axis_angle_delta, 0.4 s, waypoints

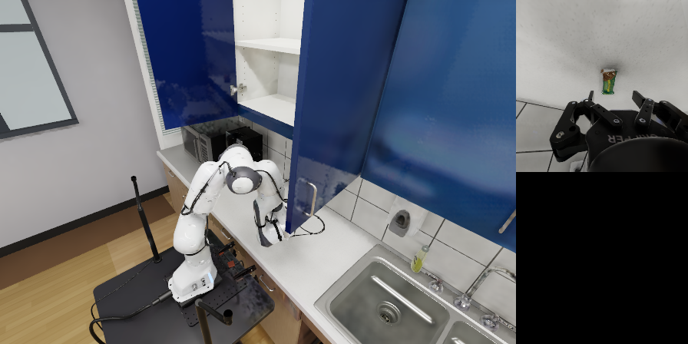R 471 -28 282, 41 31 -86, -60 80 0, 87. Camera -245 -722 1275, 53 65 -54, 77 -63 0

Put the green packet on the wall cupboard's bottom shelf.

position: 4.0 2.9 -7.7; rotation: -0.70 -0.71 -0.02 0.1; gripper: 8.7
